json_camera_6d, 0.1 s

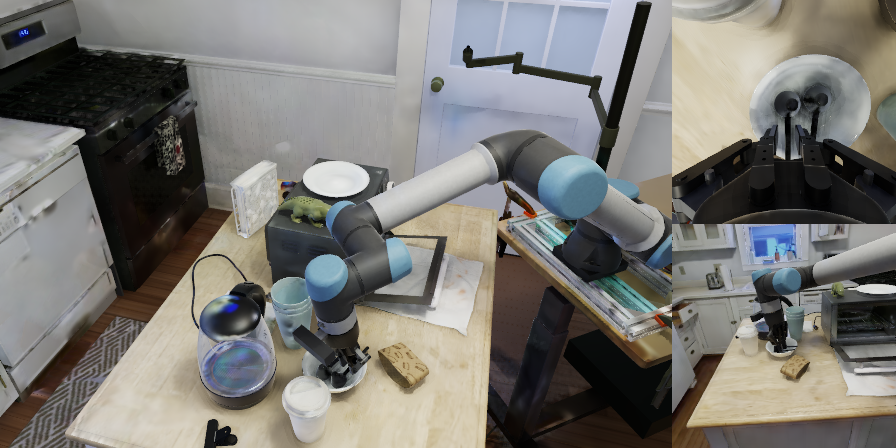R 27 292 1135, 16 71 69, -69 -42 59, 22. Camera 951, 0 -81 -58
{"arm": {"position": [0.027, 0.292, 1.135], "rotation": [-0.706, 0.567, -0.424, -0.690, -0.417, 0.592], "gripper": 0.022}}

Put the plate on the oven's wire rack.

{"arm": {"position": [0.027, 0.279, 1.126], "rotation": [-0.706, 0.565, -0.426, -0.690, -0.416, 0.592], "gripper": 0.022}}
